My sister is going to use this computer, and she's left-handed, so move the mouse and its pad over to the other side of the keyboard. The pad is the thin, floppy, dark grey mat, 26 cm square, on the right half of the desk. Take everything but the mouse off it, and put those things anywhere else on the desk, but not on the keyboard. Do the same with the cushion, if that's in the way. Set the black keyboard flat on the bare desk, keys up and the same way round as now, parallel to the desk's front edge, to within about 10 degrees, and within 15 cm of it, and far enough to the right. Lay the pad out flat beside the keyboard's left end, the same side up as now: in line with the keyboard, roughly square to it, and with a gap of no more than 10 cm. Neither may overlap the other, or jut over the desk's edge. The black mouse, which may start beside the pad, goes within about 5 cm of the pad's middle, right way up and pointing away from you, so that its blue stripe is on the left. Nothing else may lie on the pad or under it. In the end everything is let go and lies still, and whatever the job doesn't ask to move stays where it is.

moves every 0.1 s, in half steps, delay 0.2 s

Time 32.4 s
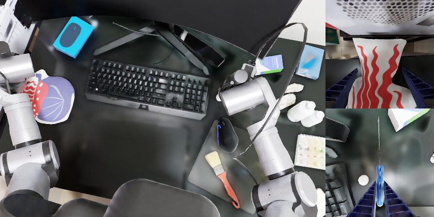C575 R559772330512594533593501463017e567695248 L369772336464593510523499597102e412708268

R501520496500502500490
R499518496
R501512498
R501512498
R501512498
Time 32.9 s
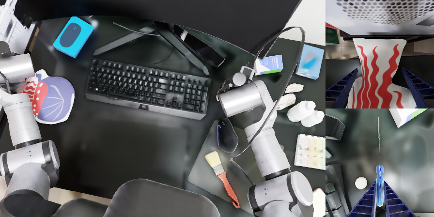C575 R559777330512594533593501462017e565696248 L369772336464593510523499597102e412708268

R499514496
R499512496
R499508496498500499518
R499504498499500498518
R500500500500500500515
